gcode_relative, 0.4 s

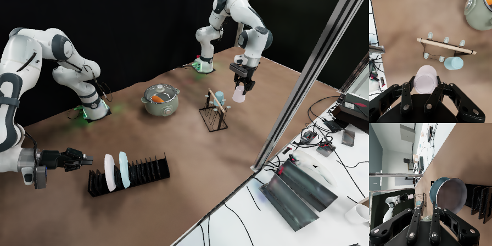R 580 -670 242, 30 85 -44, -15 -42 -90, 27. L 635 229 254, 1 -11 -99, -99 11 -2, 64. Camera 1164 -592 913, -56 41 -72, 59 80 0

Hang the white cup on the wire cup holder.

T1 G91 G1 X0.4 Y0.3 Z0.5 A0.0 B0.0 C0.0 S26.8
T2 G91 G1 X-2.3 Y-45.7 Z-0.4 A0.1 B0.1 C-0.1 S24.0
